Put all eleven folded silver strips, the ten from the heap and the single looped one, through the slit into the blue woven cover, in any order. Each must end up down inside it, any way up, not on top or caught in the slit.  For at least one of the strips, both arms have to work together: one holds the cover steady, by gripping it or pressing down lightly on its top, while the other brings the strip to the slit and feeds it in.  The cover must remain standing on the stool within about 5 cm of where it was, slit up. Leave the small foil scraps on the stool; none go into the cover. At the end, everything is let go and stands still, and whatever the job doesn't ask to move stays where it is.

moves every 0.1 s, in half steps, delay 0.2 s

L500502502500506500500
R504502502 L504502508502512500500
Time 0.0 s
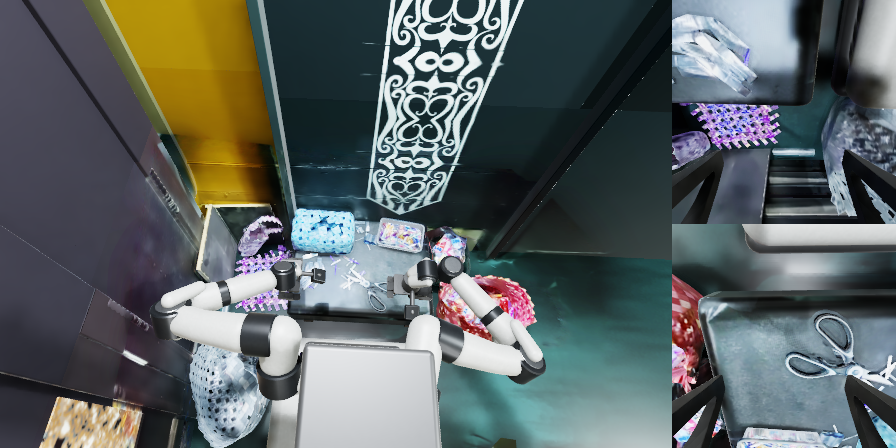C560 R555804359497600497400498507089e611745297 L463801367498600502497502400089e407714315

R504502502 L505506510500528500494
R504502502 L499512514500540500494
R504502502 L495514518500550500491e506476496
R504500500 L495516518500556502495e508478500
L497512526504560502492
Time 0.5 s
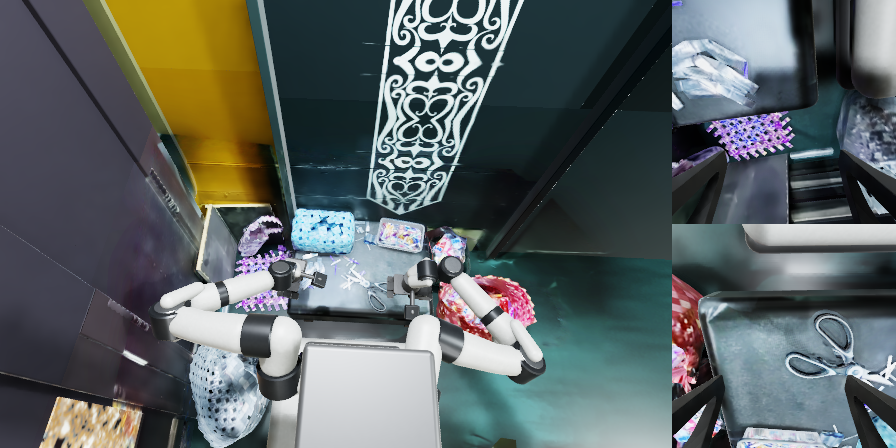C560 R555804359497600497400498507089e611745297 L464804368500600502474502403082e407713315

L507512526502562500494
L501516518500560502491
L501516522502558502494
L503518520500560500491
L505518520500560500494
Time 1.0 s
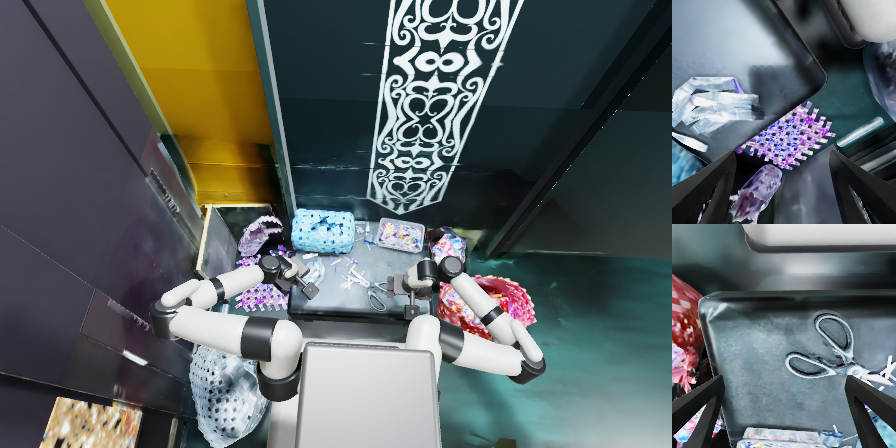C560 R555804359497600497400498507089e611745297 L462808372499600502429501429068e408711315

L505518522500560500492
L507518522500560498495
L507518520500560498491
L507518518500560498494
L509518520500560498491
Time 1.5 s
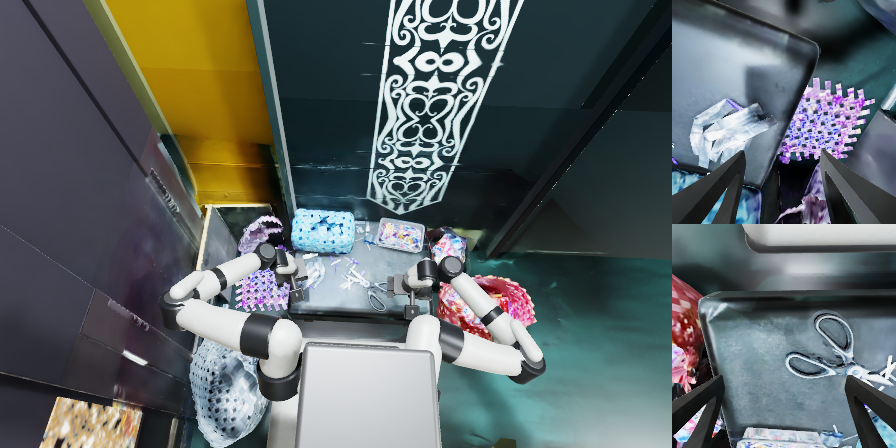C560 R555804359497600497400498507089e611745297 L461813376499600501403499476054e411716322

L511518519500560498494
L511520517500560498491
L509520514498562500495
L507520512498560500492
L511520511498558498494
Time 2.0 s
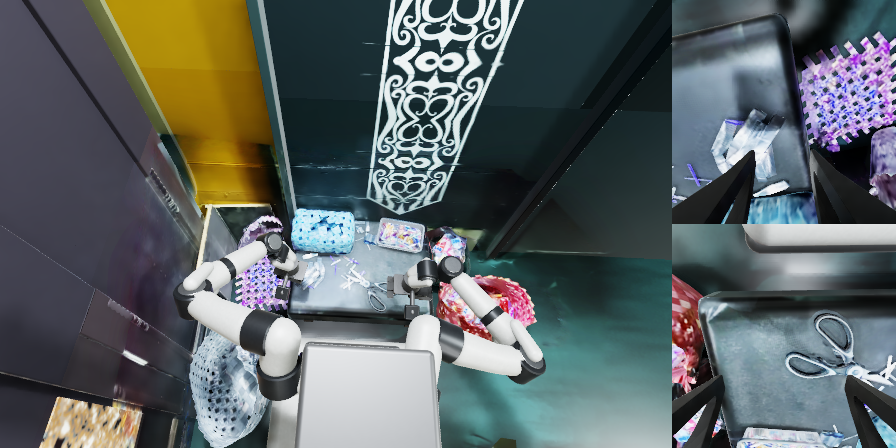C560 R555804359497600497400498507089e611745297 L461818380499600502404499529039e415723329

L508520508496552498492
L510520503496548500500
L514528503498532498500
L510536505498516498500
L508538500498506498500e519504515
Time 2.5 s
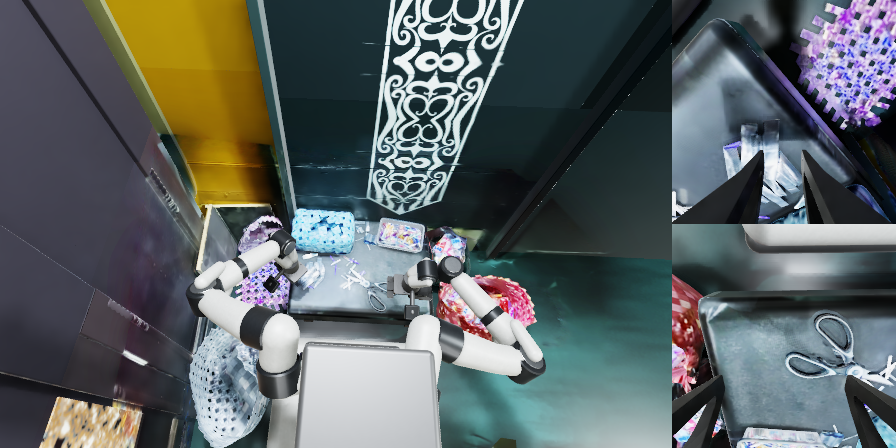C560 R555804359497600497400498507089e611745297 L461823384499600501428499569027e418731334

L504534500e519496513
L508510506
L509494514
L508494508
L506498504
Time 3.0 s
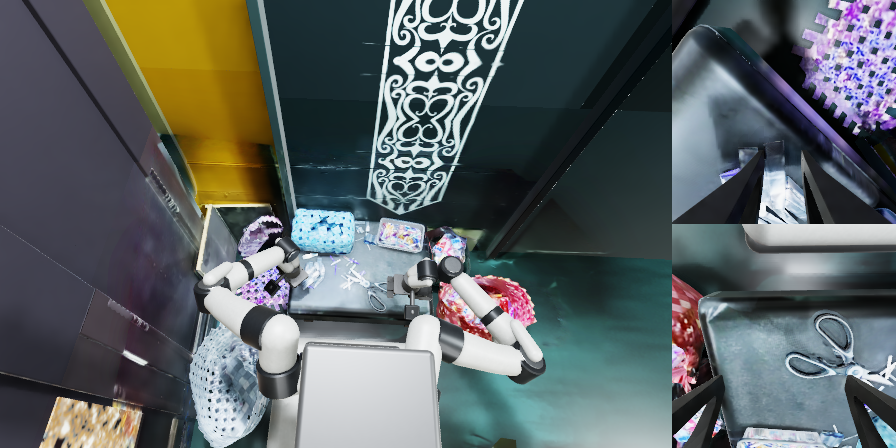C560 R555804359497600497400498507089e611745297 L461830383499600500431500573027e421733336

L506498504
L506498504
L504498504
L502498504
L502498504
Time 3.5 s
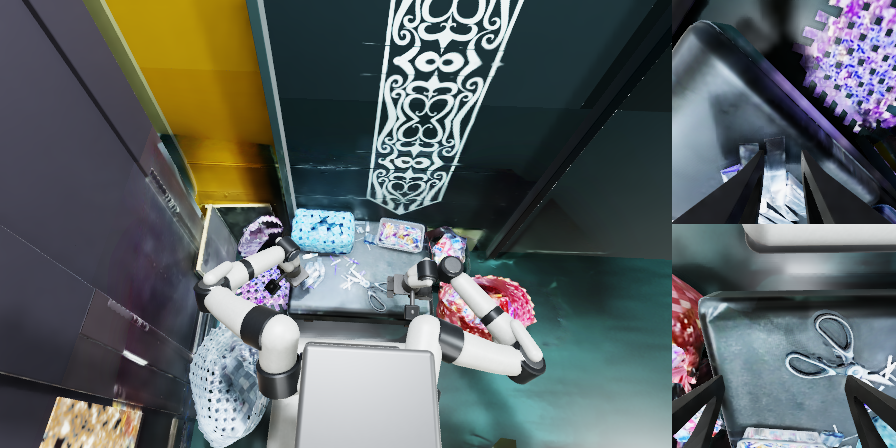C560 R555804359497600497400498507089e611745297 L462830383500600500431500573027e422733336

hold
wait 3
L500504500
L502508500
L506512498
L504508500
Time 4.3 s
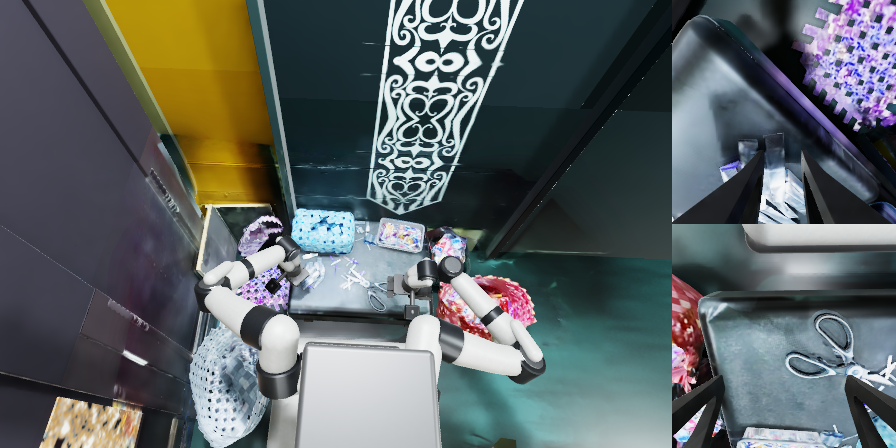C560 R555804359497600497400498507089e611745297 L462830384500600500431500573027e422733336

L502512498e512490507
L502514500e513488509
L504510498
L504506498
L500510498
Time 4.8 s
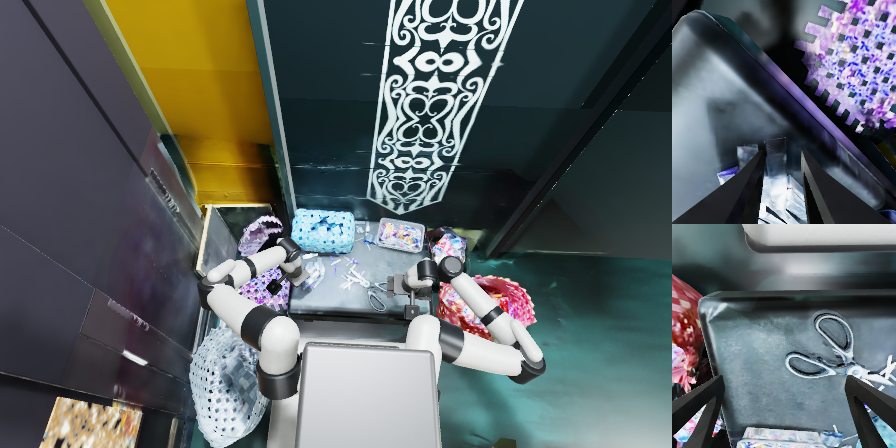C560 R555804359497600497400498507089e611745297 L463832384501600500431501573027e424732338

L498514498
L500516498e512496507
L500512496e512492507
L500508496
L500506502
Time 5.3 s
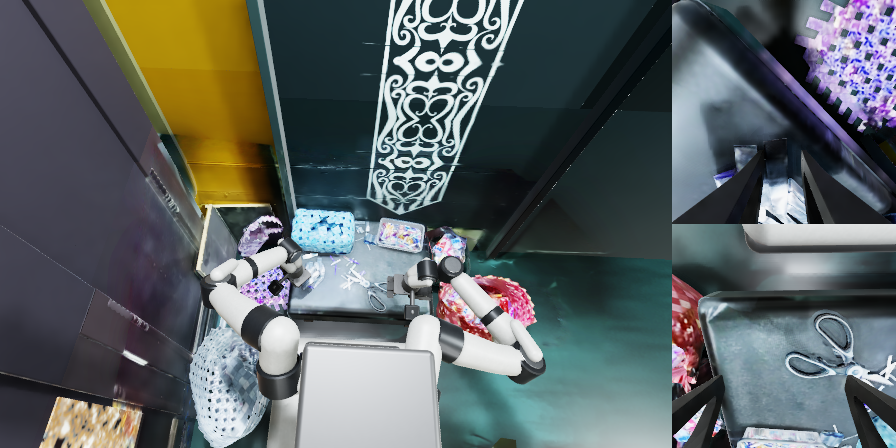C560 R555804359497600497400498507089e611745297 L464835384501600500431501572027e425733338

L498510500
L498512496
L498512498
L500512496e510496505
L500500500
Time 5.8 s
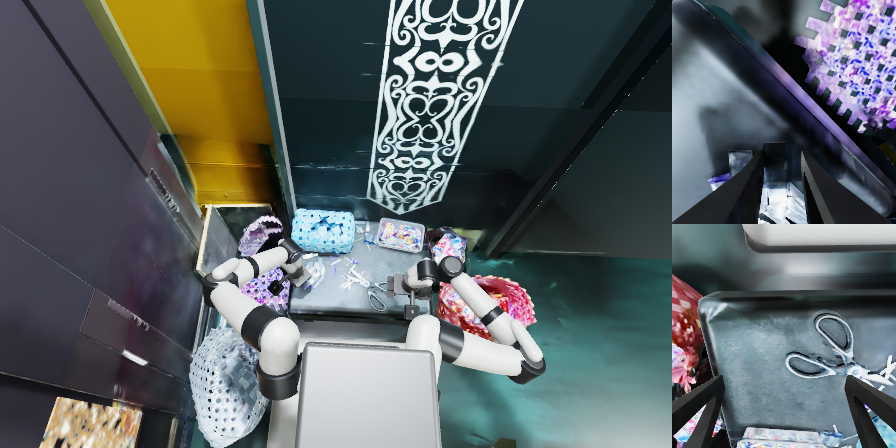C560 R555804359497600497400498507089e611745297 L464835385501600500431500572027e426732339

L500500500
L500502496
L498504494
L498506494
L498508494
L498508494498500502495
L498506494498500502495
L498504494498502502494
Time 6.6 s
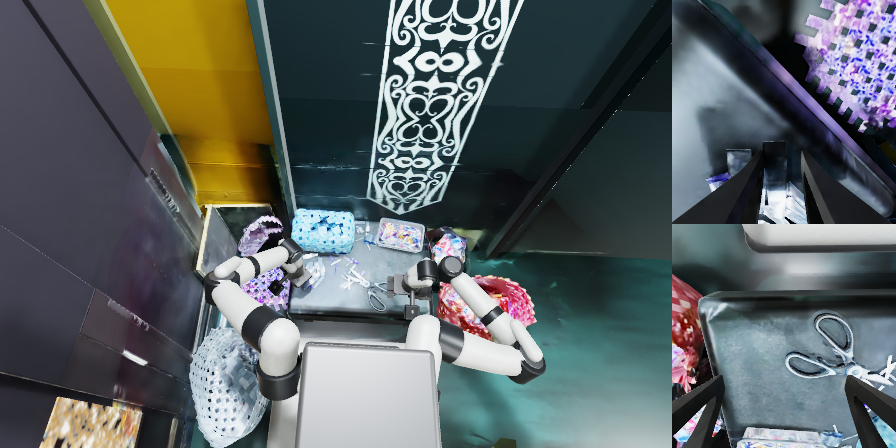C560 R555804359497600497400498507089e611745297 L464836385501600501431500572026e427731340

L500504494498502502494
L498506494498502502494
L498506494498500500494
L498504492498500500494
L498504492498500500495
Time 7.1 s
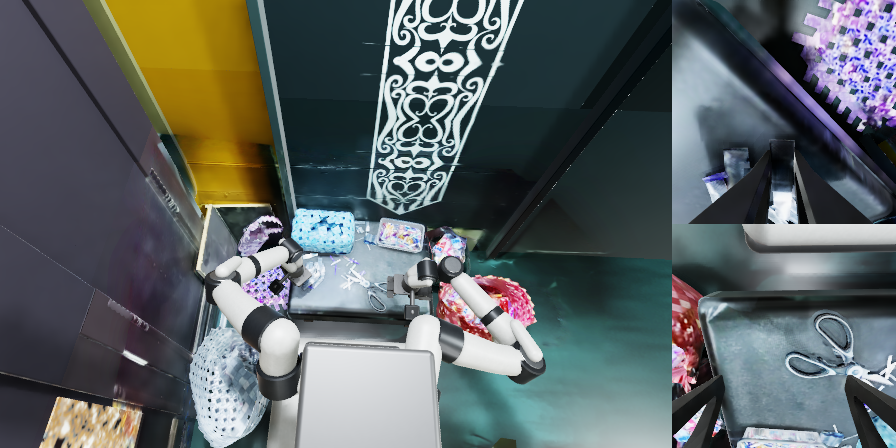C560 R555804359497600497400498507089e611745297 L464836386501600501431500572016e427731340

L498504494498500500495
L498488494498500500507
L496472496
L500446500
L497422512
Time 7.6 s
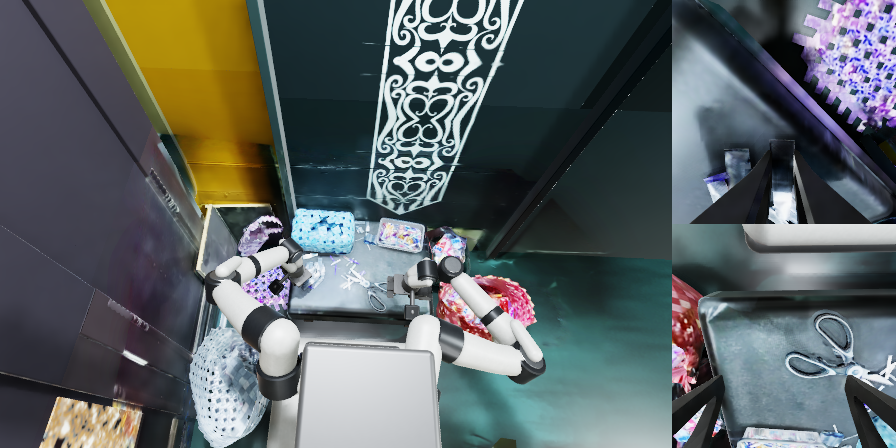C560 R555804359497600497400498507089e611745297 L464835385501600500431500573015e427730340

L497430514
L495450512
L496474508
L498486506
L500490506
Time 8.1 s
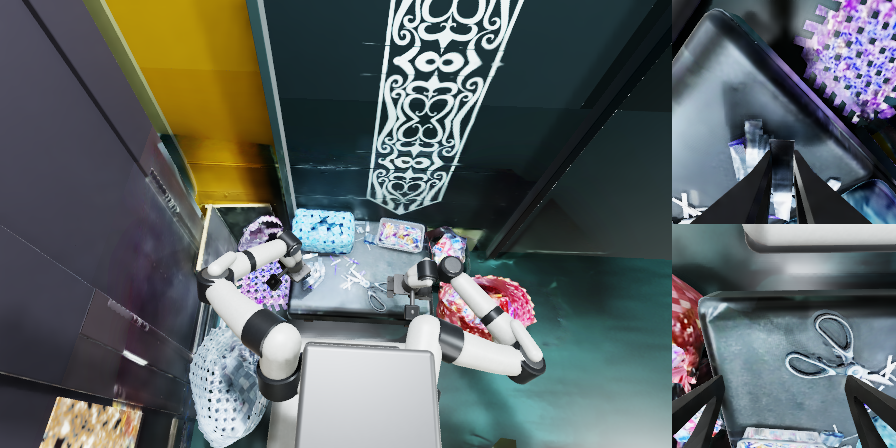C560 R555804359497600497400498507089e611745297 L464824384500600499432501573015e425723338

L500490506
L500492506
L500492506
L500494504
L500496502
L502496502
L500498502
L500498504
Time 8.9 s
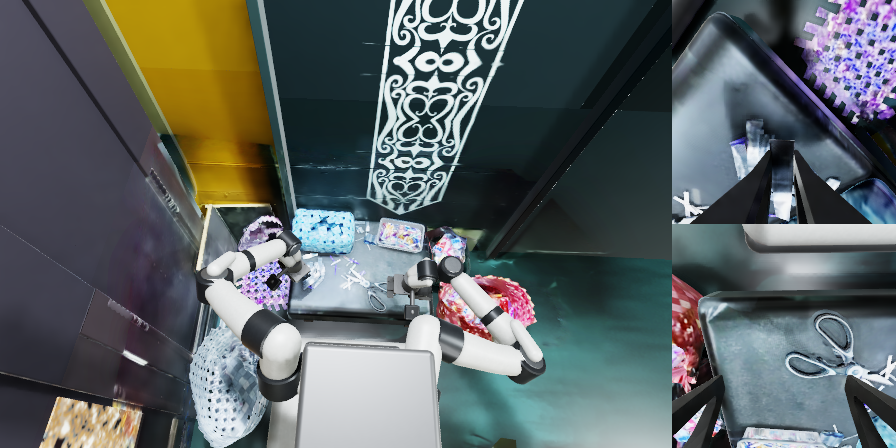C560 R555804359497600497400498507089e611746297 L464823384500600499431501573015e425723338

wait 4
R491496517502498504495 L504486508504494500500
R480492531506496506495 L507472516506488498500
R461484562511492511486 L514444529512478495500
R449478583515488515489e469518562 L518426539516468495500
R438470604521486519482e462512576 L523418549518464495500
R430460612525484521488 L525420557520462493500
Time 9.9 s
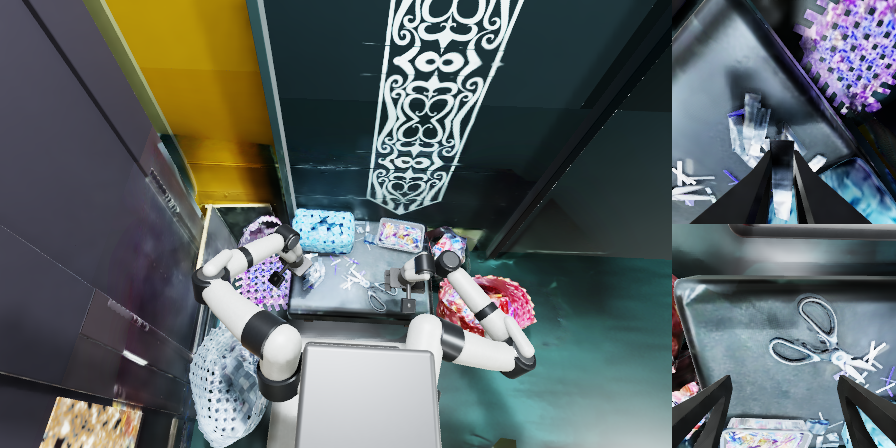C560 R549803367491600500401491504075e607751303 L466815388503600505423499563015e424719337

R426468612523486521481 L530430562520460493500
R418480603519484523487e434526578 L530438566520460493500
R420488605519484523480e424524578 L530454572520460493500
R424486609521484523487 L540464572520460493500
R420492607519484523481 L540478568518464493500
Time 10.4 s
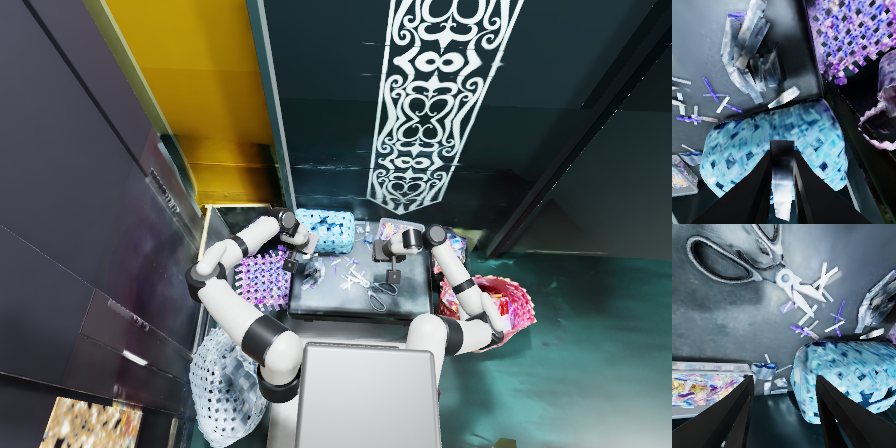C560 R533798394472595516404474490042e593757321 L472797403503598521405496532015e424711336

R416502603517484523488 L538488564516468493500
R413506595517484523484 L527498553514474495500
R407510585515484525491e431466552 L524506539510478495500
R426518574515484519488 L515510521504486498500
R457520583519488513493e489408549 L509506514502492498500
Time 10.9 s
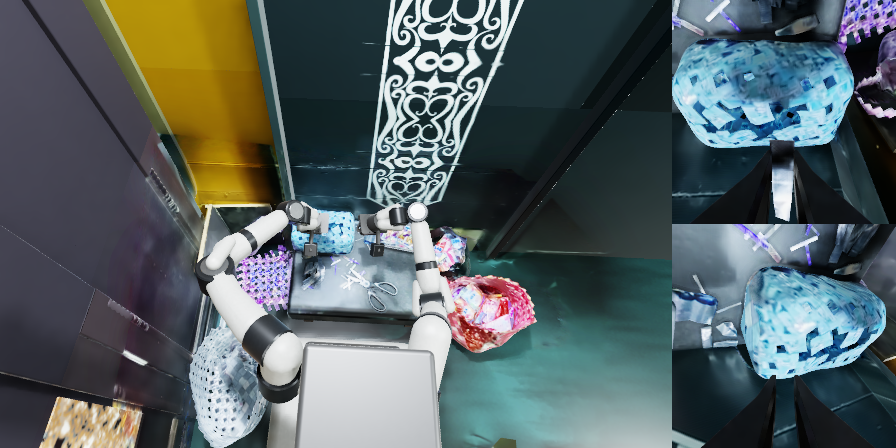C560 R516798420453584526412459474010e567764338 L481792419500593536400498504015e429712340

R479512555514492507500e492424537 L504502508
R499512524506498498500 L500502504
R503506510 L500504502
R500506500 L500504502
L500504502
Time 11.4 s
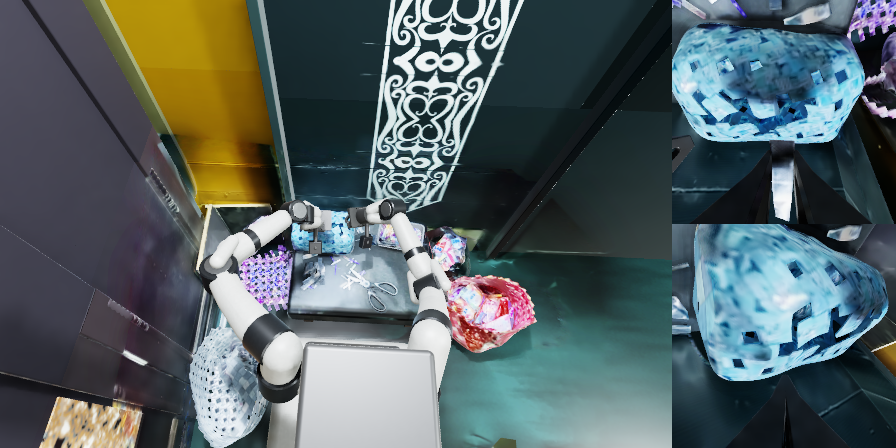C560 R507804431445578529418454466000e563752345 L482792421499593538400499500015e430713341

hold
hold
hold
hold
hold
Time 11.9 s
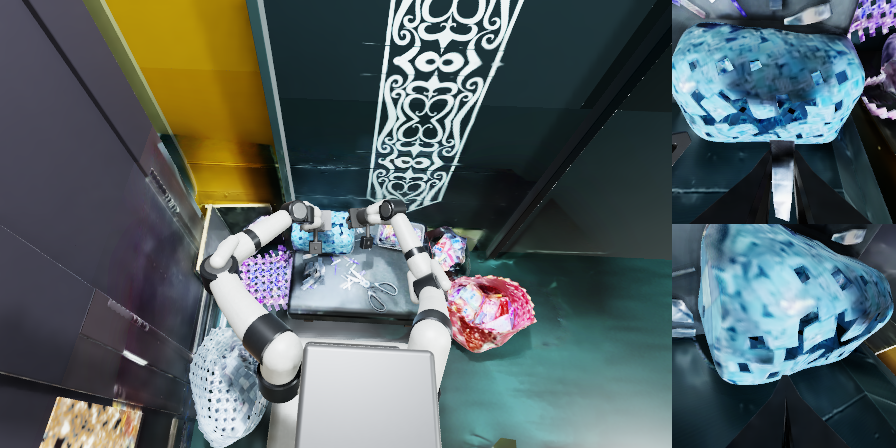C560 R508804431445578529418455466000e563752345 L482793421499593538400499499015e430714341

hold
R498504500
R498508500
R496510500
R496510500e502474506
R496510498e504470508
R502500502
R508502506
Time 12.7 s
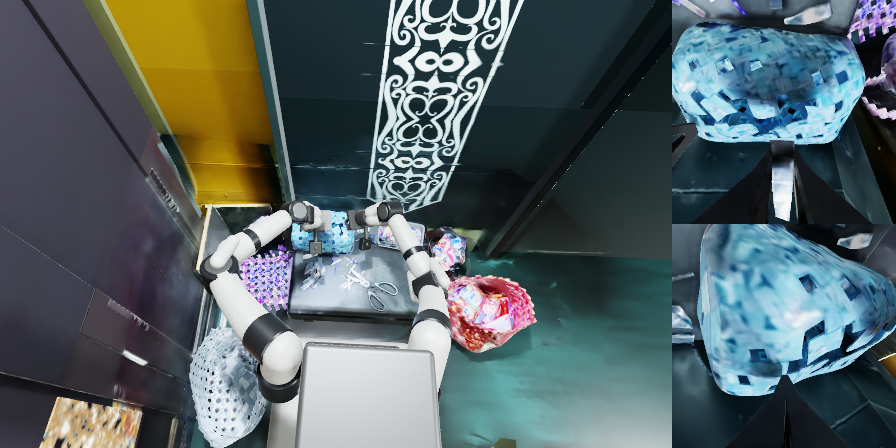C560 R506807431446579529417456465000e562750345 L482793421499593538400499499015e430714341

R504506502
R502508500e498486504
R502510500e498484504
R500504500
R500502502
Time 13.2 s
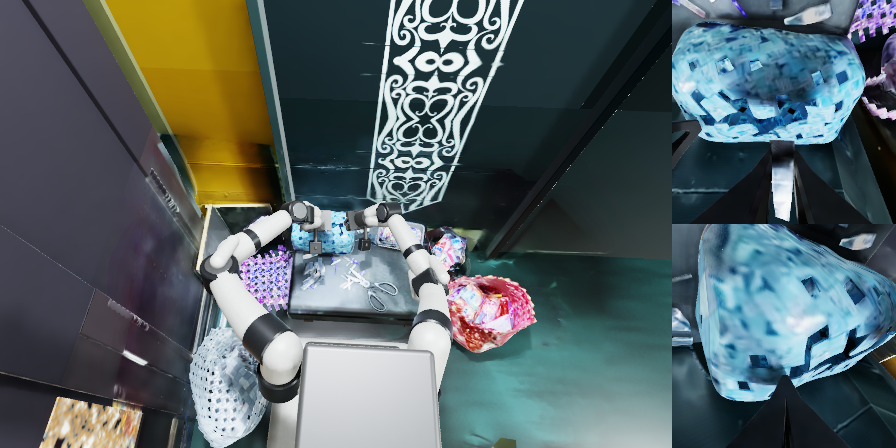C560 R506809431446579529417456465000e562747346 L482793421499593538400499499015e430714341

R498506500
R500508500
R502512500e492490504
R500512500e490488505
R500500500500500500500
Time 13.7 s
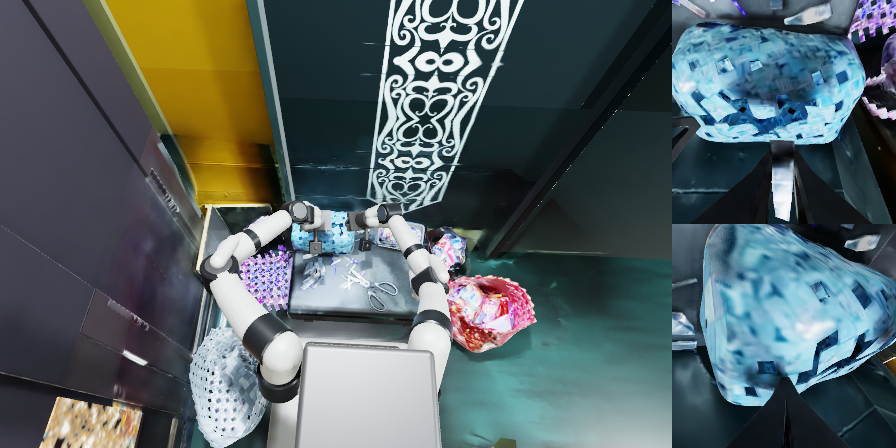C560 R507810432445578530418456465000e562746347 L482793421499593538400499499015e430714341

R500500500
R500504498
R498504498
R500506498
R500510498
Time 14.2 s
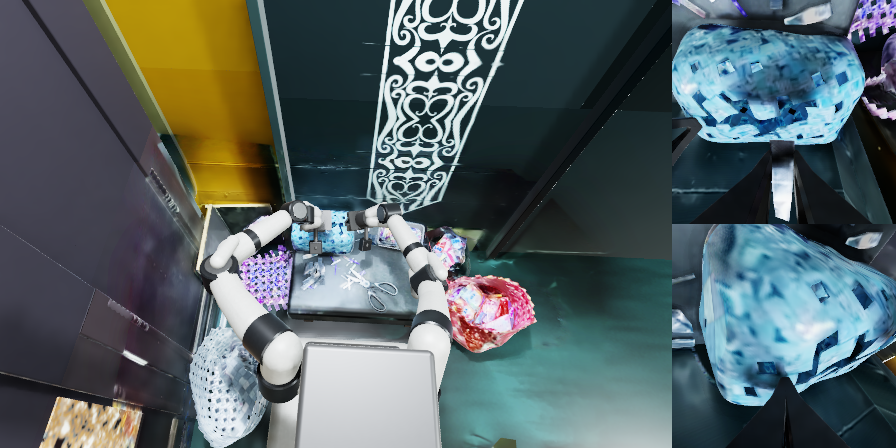C560 R507810432445578530418455465000e561744347 L482793421499593538400499499015e430714341

R502510498
R502506498
R502506498
R502506498
R502506498
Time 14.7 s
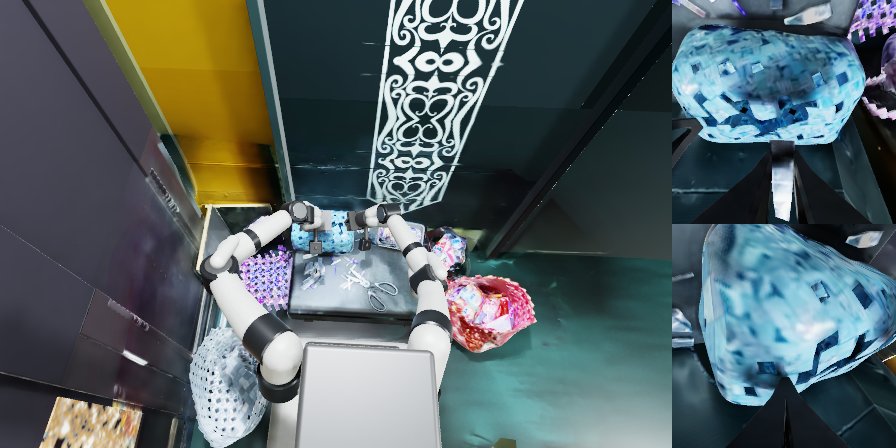C560 R507810432445578530418455464000e560744347 L482793421499593538400499499015e430714341

R502506498
R502504498
R500504498
R500504498
R500504498
R502504498
L500502502508500500500
L500504506514500499500
L504508508526502501500
L498518508536500502500
L498522506542502502500
L500520508546502501500
L501518510546500501500
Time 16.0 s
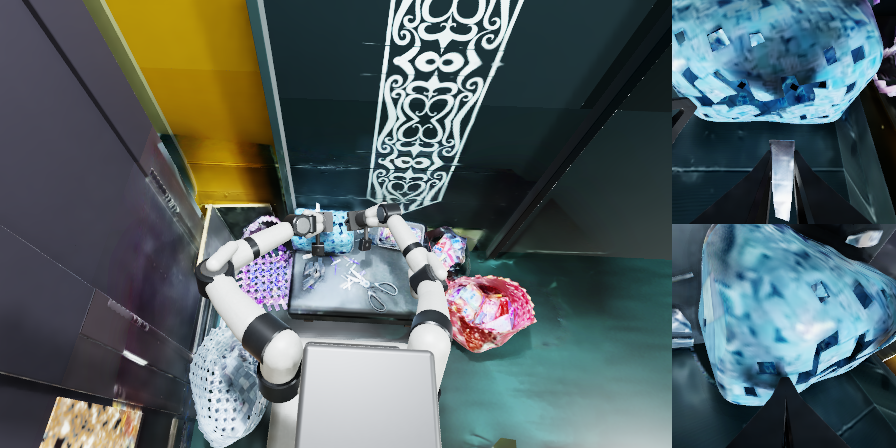C560 R507810432444578530418455464000e560744347 L483793425498581559400499497015e427716339

L502520508544502499500
L502520508544502501500
L502520506546500501500
L502522506544500501500
L506524502540502502500
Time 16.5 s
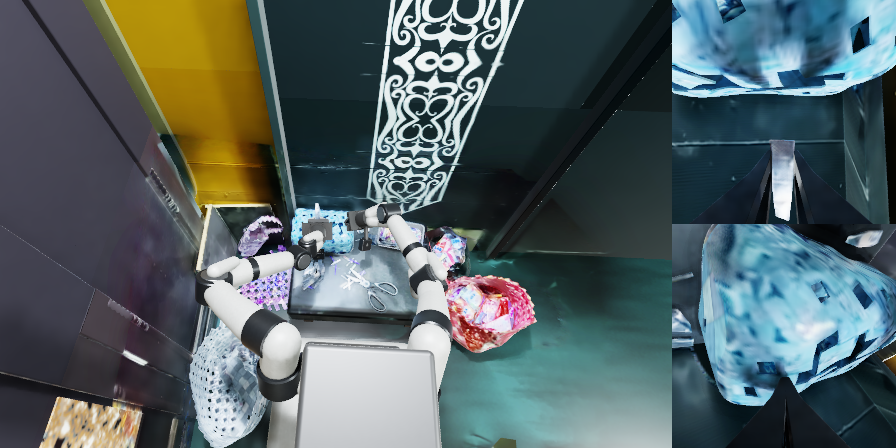C560 R507810432444578530418455464000e560744347 L482795430497548588400500496015e424725337

L506526500530502502500
L508530498520502501500
L508532496510502501500
L508536492
L506520494e512506505
